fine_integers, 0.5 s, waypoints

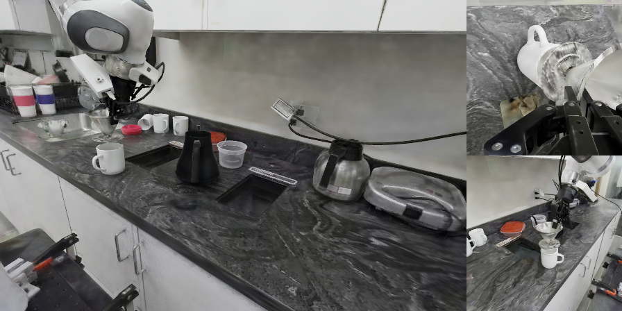R 401 210 190, 2 50 -86, 5 86 50, 9. Camera 16 -470 380, 79 49 -38, 55 -83 7
40068,20960,18966,843,30298,8184,884

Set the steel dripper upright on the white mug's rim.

40013,20743,19098,658,30205,8225,0
